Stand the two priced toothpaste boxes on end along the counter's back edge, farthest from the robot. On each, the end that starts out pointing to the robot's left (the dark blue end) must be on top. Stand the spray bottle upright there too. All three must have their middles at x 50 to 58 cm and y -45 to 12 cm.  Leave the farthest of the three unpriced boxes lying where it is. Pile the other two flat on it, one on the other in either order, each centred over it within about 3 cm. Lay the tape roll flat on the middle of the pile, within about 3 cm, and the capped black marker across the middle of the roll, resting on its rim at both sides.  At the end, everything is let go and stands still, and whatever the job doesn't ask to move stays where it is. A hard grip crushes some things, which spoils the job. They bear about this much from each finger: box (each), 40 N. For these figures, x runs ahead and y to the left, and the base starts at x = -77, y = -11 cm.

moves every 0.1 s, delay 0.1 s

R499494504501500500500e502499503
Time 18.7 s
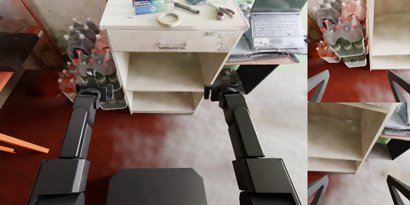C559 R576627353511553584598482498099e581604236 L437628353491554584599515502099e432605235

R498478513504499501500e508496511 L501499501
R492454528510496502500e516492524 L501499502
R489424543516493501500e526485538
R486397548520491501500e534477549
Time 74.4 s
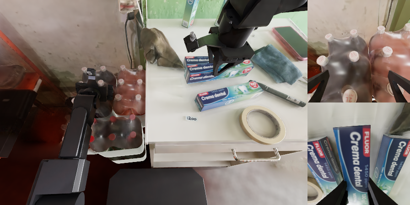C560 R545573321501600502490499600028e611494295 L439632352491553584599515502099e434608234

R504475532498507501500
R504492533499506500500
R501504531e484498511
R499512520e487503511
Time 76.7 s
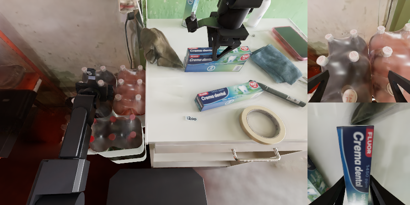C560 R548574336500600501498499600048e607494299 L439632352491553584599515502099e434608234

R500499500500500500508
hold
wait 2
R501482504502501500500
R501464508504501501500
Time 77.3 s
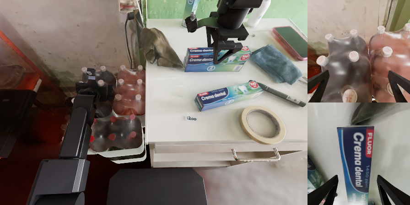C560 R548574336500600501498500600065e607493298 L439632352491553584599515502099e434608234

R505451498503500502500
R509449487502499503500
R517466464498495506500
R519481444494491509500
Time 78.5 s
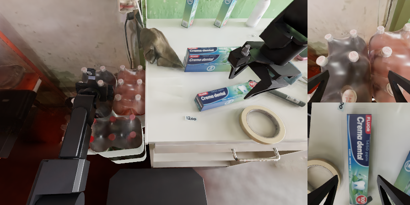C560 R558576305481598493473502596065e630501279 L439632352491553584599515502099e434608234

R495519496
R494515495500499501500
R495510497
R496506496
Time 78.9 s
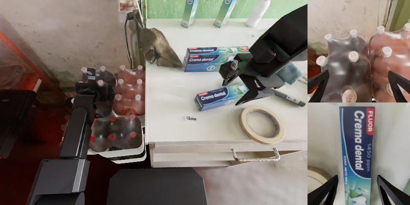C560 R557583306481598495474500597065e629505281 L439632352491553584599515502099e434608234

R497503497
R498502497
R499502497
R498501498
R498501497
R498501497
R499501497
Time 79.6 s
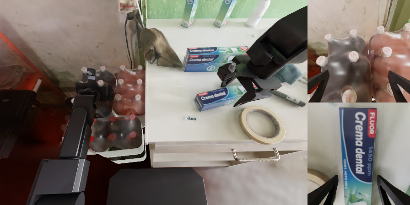C560 R556584305480598494474500596065e629506281 L439632352491553584599515502099e434608234

R499501498
hold
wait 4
R500500500501500500495
R500499500501500500495
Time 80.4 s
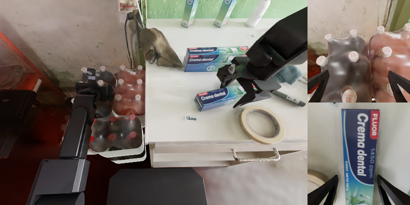C560 R556585305480598494473500596065e629506282 L439632352491553584599515502099e434608234

R500499499500500500490
R501499500500501500490
R501500500500501500490
R501500500500501500490
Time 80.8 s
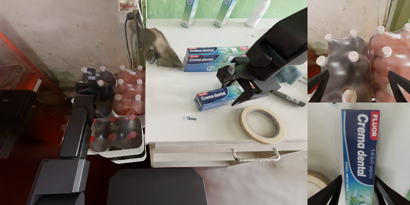C560 R556585305480598495473499596051e629506282 L439632352491553584599515502099e434608234

R501500500500500500490
R500500499500500500490
R500500500500501500490
R500500499500500500490
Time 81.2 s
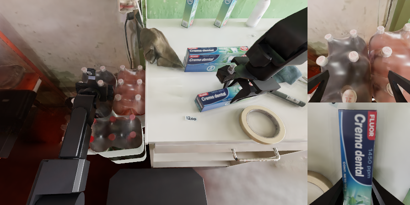C560 R556585305480598495473499596034e629506282 L439632352491553584599515502099e434608234

R500500500500500500490
R500500500500500500490
R501500500500500500495
R501500500500500500495
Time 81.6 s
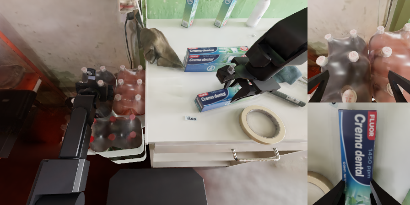C560 R556585305480598495473499596033e629506281 L439632352491553584599515502099e434608234

R498477506503500500495
R496455511507499500505
R493438517508500501500
R493435516505503501500
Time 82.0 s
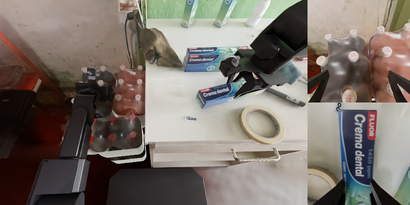C560 R554572306480598497474498596033e628501280 L439632352491553584599515502099e434608234

R496451527501509499500
R495461538498515500500
R498480558499517499500
R502493569502515499500
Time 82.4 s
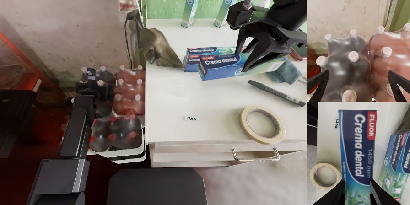C560 R551559313479598495484502599033e625493281 L439632352491553584599515502099e434608234

R503503562502511499500
R503510548500508500500
R503515530500505500500
R503515521501503500500
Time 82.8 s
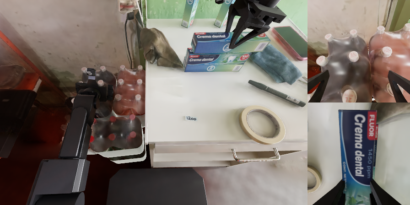C560 R551562333480598499497501600033e618493289 L439632352491553584599515502099e434608234

R502511511
R502509509
R501504508
R501502507502501500500
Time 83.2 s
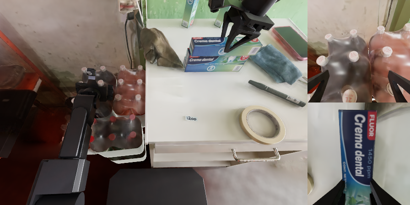C560 R552566334479598498497502600033e617495291 L439632352491553584599515502099e434608234

R501500507
R501499505
R501498505
R501498505
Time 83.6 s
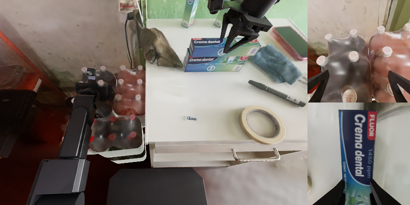C560 R552567335480598499496501600033e617496291 L439632352491553584599515502099e434608234

R501498505
R501498505
R501498505
R500499504
R500499502
hold
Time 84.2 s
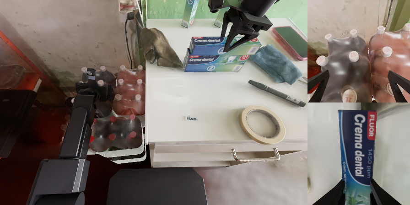C560 R552567336480598500497500600033e617496291 L439632352491553584599515502099e434608234

hold
hold
R499499500500500500535
R499499500500500500535
R500500500500500500524
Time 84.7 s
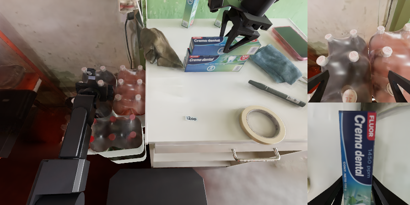C560 R552566336479598500497500600053e617496291 L439632352491553584599515502099e434608234

R501500500500500500505
hold
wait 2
R505483504502501499500
R509466509504502499500
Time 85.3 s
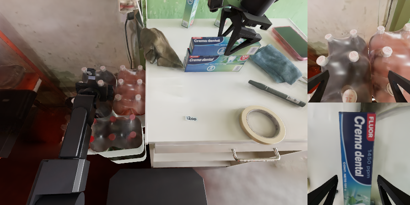C560 R552566336480598500497500600066e617495290 L439632352491553584599515502099e434608234

R515453500503502501500
R521451489502502502500
R530471466498501502500
R534489448495499502500
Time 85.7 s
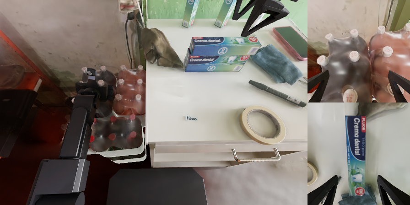C560 R558551335479598502500498600066e621490284 L439632352491553584599515502099e434608234

R529513436495498501500
R524524437498500501500
R518533435498499500500
R514537435497499501500
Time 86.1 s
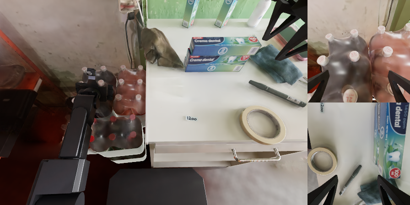C560 R572557313478598500503500600066e636494265 L439632352491553584599515502099e434608234

R509541442496498500500
R507544449495498498500
R500540467497498499500
R495537479499499500500
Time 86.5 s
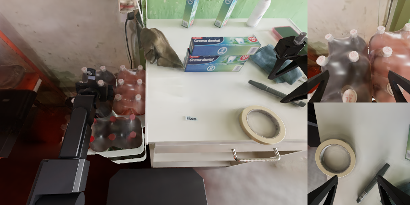C560 R576573298480598499502501600066e642502256 L439632352491553584599515502099e434608234

R494531488
R492527490498499501500
R493521494500499501500e500512507
R493516494e500512507
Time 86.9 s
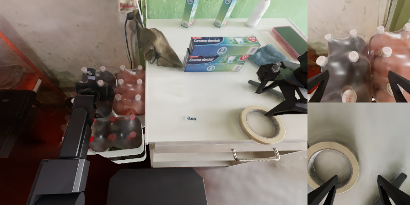C560 R575584297480598501505500600066e643506257 L439632352491553584599515502099e434608234

R493509496
R495504499501499501500
R496502499
R497501497
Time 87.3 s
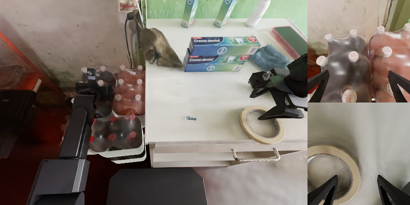C560 R574587297479598501505499600066e642508259 L439632352491553584599515502099e434608234

R497500496
R497500496
R497500496
R497500496
R497500496
R498499497
R498499498
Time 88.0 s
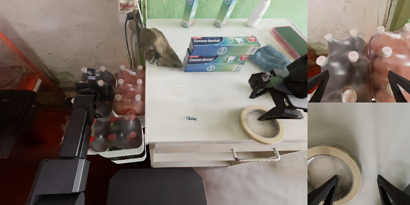C560 R573587297479598501504500600066e642508259 L439632352491553584599515502099e434608234

hold
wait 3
R500500500500500500492
R500500500500500500492
R500500500500500500485
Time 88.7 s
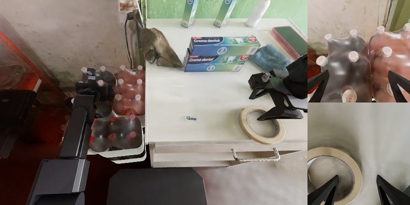C560 R573587296479598501504500600061e642508259 L439632352491553584599515502099e434608234

R500500500500500500485
R500500500500500500485
R500500500500500499485
R500500500500500500485
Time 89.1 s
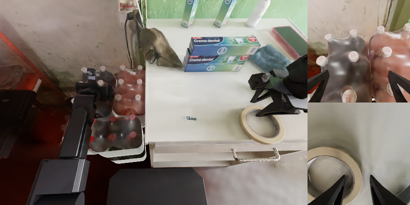C560 R573587296479598501504500600034e642508259 L439632352491553584599515502099e434608234

R500500500500500500485
R501500500500500500485
R501500500500500500487
R501500500500500500490
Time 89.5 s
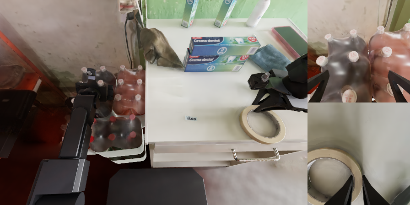C560 R573587296479598501504500600015e642508259 L439632352491553584599515502099e434608234

R501500500500500500490
R501500500500500500495
R501500500500500500495
R501475510505501500495
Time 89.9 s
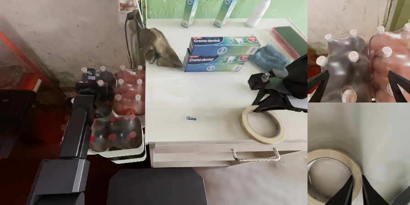C560 R573587296479598501503500600014e642508259 L439632352491553584599515502099e434608234

R500449520510501500490
R494434527508500500490
R494438523502500499490
R489453537500501499490
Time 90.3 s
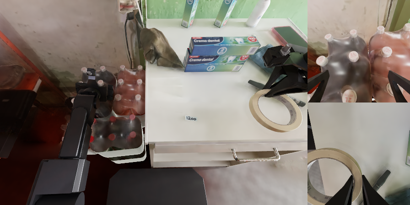C560 R571570300480598503503497600014e642503258 L439632352491553584599515502099e434608234

R483459556501503500490
R480469566501503499490
R479474570502504500490
R478480571501505501490
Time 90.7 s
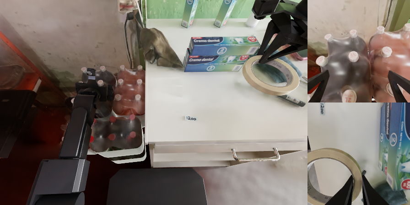C560 R563558317481598501503500600014e632495272 L439632352491553584599515502099e434608234

R479485573502505501490e455480545
R481493561501503501490e458485539
R487501548499501499490
R492504532
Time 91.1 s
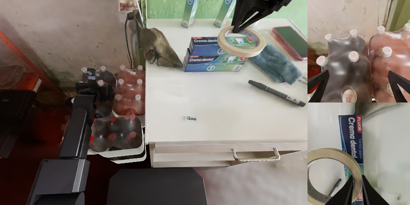C560 R554555340480598501503500600014e617491289 L439632352491553584599515502099e434608234

R496512521500502501490
R500513509
R501509507
R499504506
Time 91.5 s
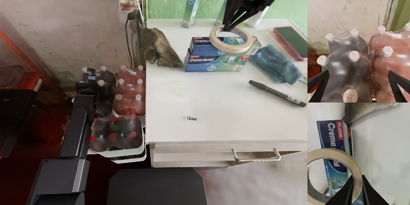C560 R553559345479598500503501600014e612493294 L439632352491553584599515502099e434608234

R499502506502501500490
R500500505
R500499503
R500499502
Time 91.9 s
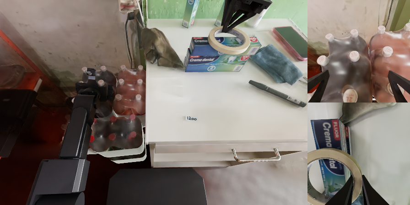C560 R552560346479598501503499600014e612493294 L439632352491553584599515502099e434608234

R500499502
R500499502
R500499502
R500499502
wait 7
R500500500500500500531
R500500500500500500531
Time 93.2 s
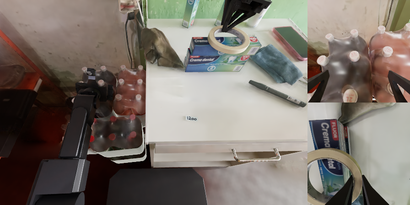C560 R552560347479598502504499600017e612493294 L439632352491553584599515502099e434608234

R500499500500500500524
R500500500500500500505
hold
hold
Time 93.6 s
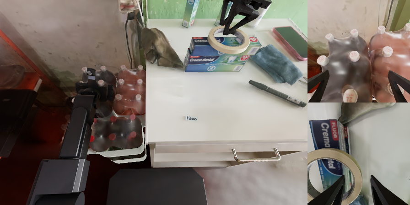C560 R552560347479598502504499600043e612493294 L439632352491553584599515502099e434608234

hold
R506483502501500500500
R511467504503501500500
R522462492502503502500
R533464478499504504500
R549487467499509507500
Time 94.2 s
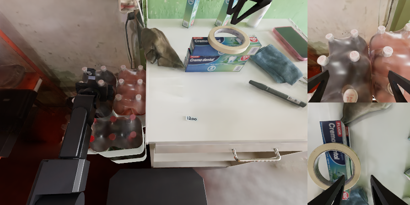C560 R556551346478597503505499600043e616491289 L439632352491553584599515502099e434608234

R553507462500512508500
R553517456501513509500
R550518456502513509500
R544520450501512510500
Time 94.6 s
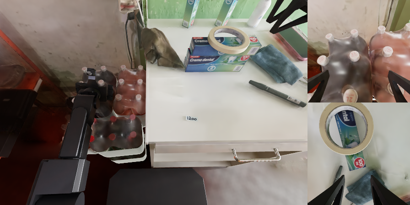C560 R578553334467594509524499597043e634495268 L439632352491553584599515502099e434608234

R541524448500513511500
R536529444499514512500
R532532443499516512500
R518535449498513511500
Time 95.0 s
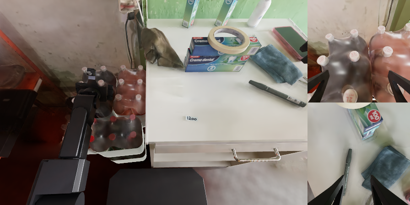C560 R597563315455587522547502588043e647506239 L439632352491553584599515502099e434608234

R506537457498510510500
R494536476499505506500
R488534489500502503500
R488529496
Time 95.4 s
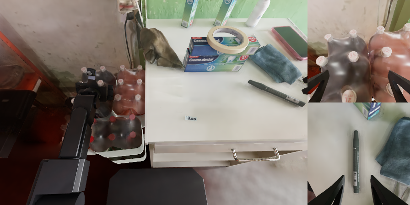C560 R600575306451582529557506582043e649511226 L439632352491553584599515502099e434608234

R487525497499498501500
R488518500501498501500
R490515498
R493510498500499500500
